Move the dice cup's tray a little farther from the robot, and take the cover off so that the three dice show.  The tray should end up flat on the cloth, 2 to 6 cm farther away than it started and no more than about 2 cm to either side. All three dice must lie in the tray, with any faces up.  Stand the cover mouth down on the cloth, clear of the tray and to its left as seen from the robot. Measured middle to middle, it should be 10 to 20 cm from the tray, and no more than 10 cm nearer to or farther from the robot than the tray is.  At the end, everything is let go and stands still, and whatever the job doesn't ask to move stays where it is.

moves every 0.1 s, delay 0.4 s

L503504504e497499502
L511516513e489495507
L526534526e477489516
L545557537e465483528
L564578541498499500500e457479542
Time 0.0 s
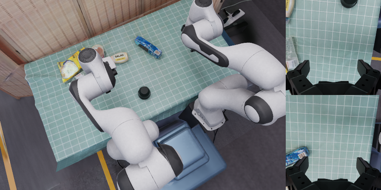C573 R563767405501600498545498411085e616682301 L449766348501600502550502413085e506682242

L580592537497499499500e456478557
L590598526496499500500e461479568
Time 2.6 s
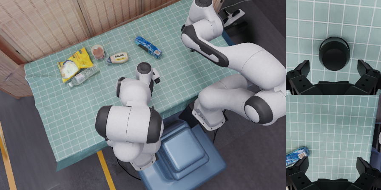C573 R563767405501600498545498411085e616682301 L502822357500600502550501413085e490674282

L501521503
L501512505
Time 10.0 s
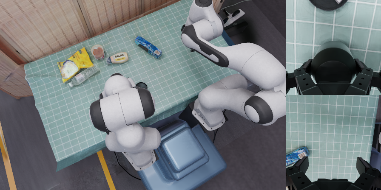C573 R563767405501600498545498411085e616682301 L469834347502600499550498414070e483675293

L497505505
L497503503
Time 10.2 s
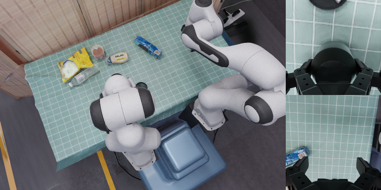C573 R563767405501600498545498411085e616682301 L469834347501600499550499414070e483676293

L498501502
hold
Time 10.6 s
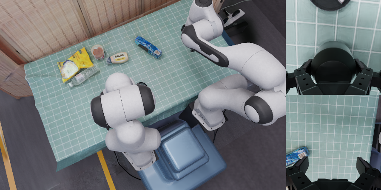C573 R563767405501600498545498411085e616682301 L469835349500600500549500413070e484676296

L500500498500499500515
L500500498500499500515
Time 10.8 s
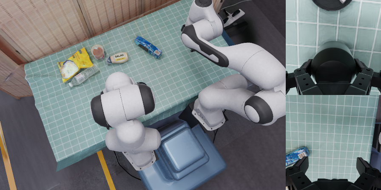C573 R563767405501600498545498411085e616682301 L468835349500600500549500413070e484676297

L500494498500499500515
L500487499500500500510
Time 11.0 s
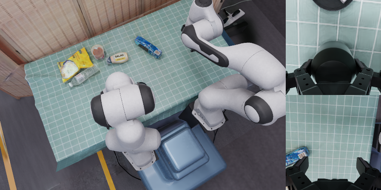C573 R563767405501600498545498411085e616682301 L468835349500600500549500413070e484676297

L502468500
L503450500
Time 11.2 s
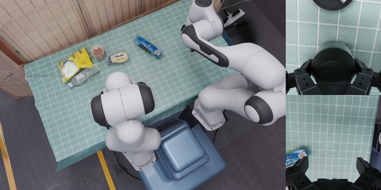C573 R563767405501600498545498411085e616682301 L468835349500600500549500413075e484676297

L508429502
L511415504
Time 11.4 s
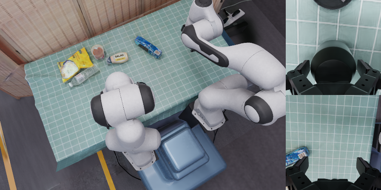C573 R563767405501600498545498411085e616682301 L467835349500600500549500413085e483676296

L522411508502497501500
L518433504502498502500
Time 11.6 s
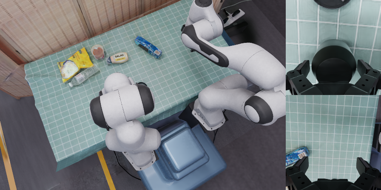C573 R563767405501600498545498411085e616682301 L468833350500600499548499412085e483675291

L524438505501498502500
L517460499500498502500
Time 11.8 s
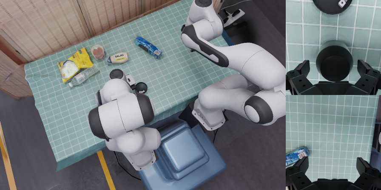C573 R563767405501600498545498411085e616682301 L469823351501600498548498412085e483674279

L512474497499498502500
L506485495499497502500
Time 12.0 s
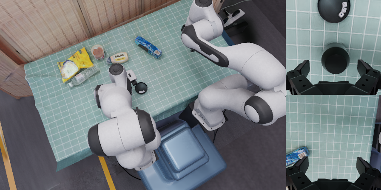C573 R563767405501600498545498411085e616682301 L473812354502600500548499412085e484674267

L503492493499497501500
L501494493498497501500
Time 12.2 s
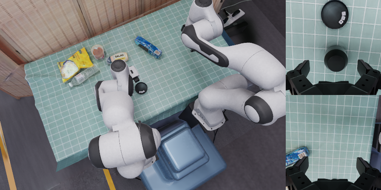C573 R563767405501600498545498411085e616682301 L475805355501600501548500412085e485675260

L501494493498497501500
L501494494
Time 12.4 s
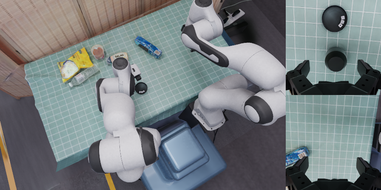C573 R563767405501600498545498411085e616682301 L477803356501600501547501412085e485675257

L500494497
L499496498
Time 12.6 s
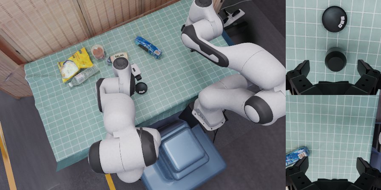C573 R563767405501600498545498411085e616682301 L477803355501600501548500412085e485675257

L498498499
L497500499
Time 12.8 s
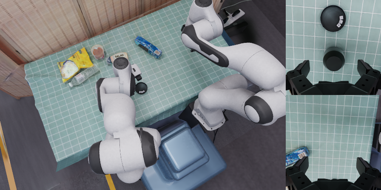C573 R563767405501600498545498411085e616682301 L477803354501600500549499413085e485676256

L497502499
L497502499
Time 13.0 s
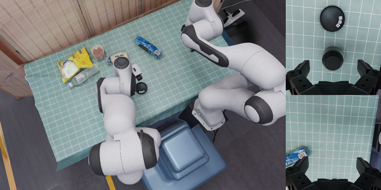C573 R563767405501600498545498411085e616682301 L478801354501600500550499413085e485676255

L498502499
L498502499
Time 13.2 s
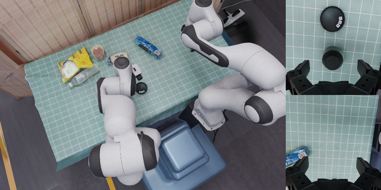C573 R563767405501600498545498411085e616682301 L478801354501600500550500413085e485676254

L499502499
L499502499
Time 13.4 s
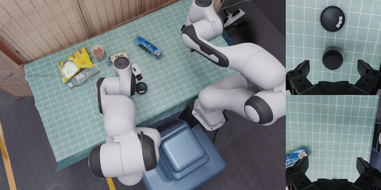C573 R563767405501600498545498411085e616682301 L477801354501600500550500414085e485676254

L499502500
L499502500
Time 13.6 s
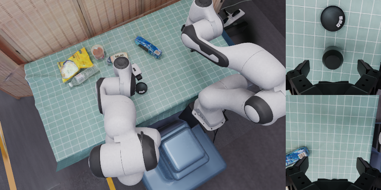C573 R563767405501600498545498411085e616682301 L477801354501600500550500414085e485676254

L499502500
hold
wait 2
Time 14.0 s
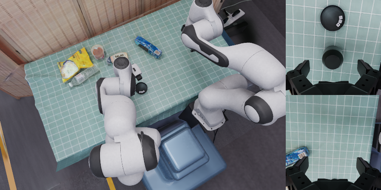C573 R563767405501600498545498411085e616682301 L477801354500600500550500414085e485676254

hold
hold
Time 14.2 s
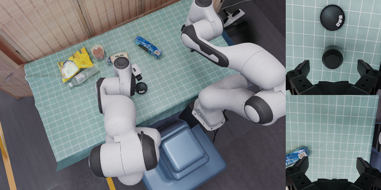C573 R563767405501600498545498411085e616682301 L477801354500600499550499413085e485676254

hold
hold
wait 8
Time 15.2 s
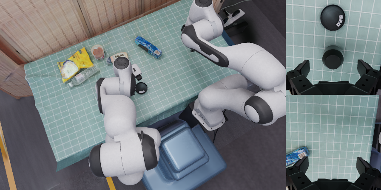C573 R563767405501600498545498411085e616682301 L477801354500600500550500413085e485676254

done
